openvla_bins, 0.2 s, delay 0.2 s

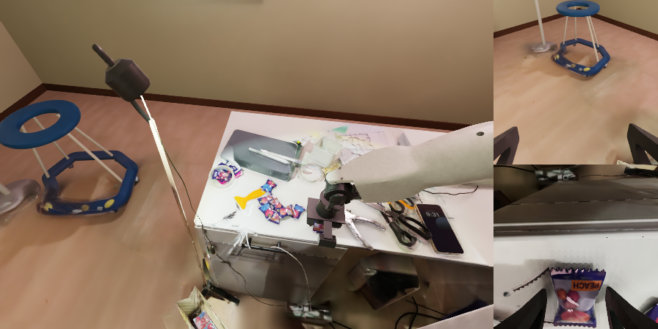R 225 184 755, 2 63 78, -98 -13 13, 49. L -350 377 480, -60 -29 75, 77 -46 44, 89. Base. Head -40 48. Camera 697, 0 -67 -74

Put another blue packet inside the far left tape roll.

128 128 128 128 128 128 89 128 128 128 128 128 128 253 128 128 128 128 128
